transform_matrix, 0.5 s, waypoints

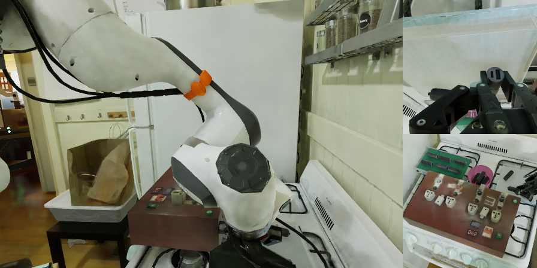R 572 -103 52, 39 51 -77, -79 61 0, 22. Camera 278 -530 420, 38 90 -20, 92 -39 -4
matrix: -0.471 -0.791 0.389 0.572 -0.606 0.611 0.509 -0.103 -0.641 0.004 -0.767 0.052; gripper: 0.022

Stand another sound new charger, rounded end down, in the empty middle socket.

matrix: -0.390 -0.829 0.402 0.572 -0.748 0.539 0.387 -0.087 -0.537 -0.149 -0.830 0.126; gripper: 0.000
